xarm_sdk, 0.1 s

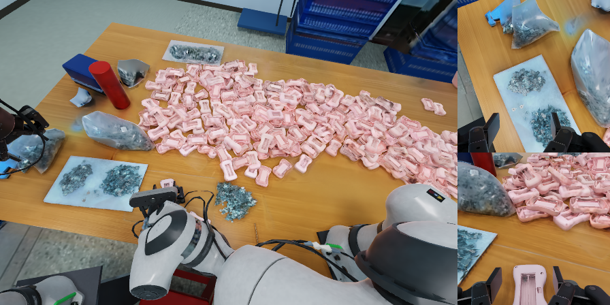R 297 145 53, 82 4 -57, 5 -100 0, 66. L 358 419 279, 17 20 -97, 77 -64 0, 67. Camera 64 4 710, 46 -15 -88, -16 -98 9
right.set_servo_cartesian([296.6, 144.9, 52.9, 179.5, -55.4, 3.1])
right.set_gripper_position(622)
left.set_servo_cartesian([358.2, 418.5, 279.3, 179.9, -14.9, 49.9])
left.set_gripper_position(633)

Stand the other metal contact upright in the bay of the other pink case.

right.set_servo_cartesian([249.9, 140.6, 101.7, 179.7, -55.0, 2.9])
right.set_gripper_position(625)
left.set_servo_cartesian([358.3, 418.4, 279.3, 179.9, -14.9, 49.9])
left.set_gripper_position(629)
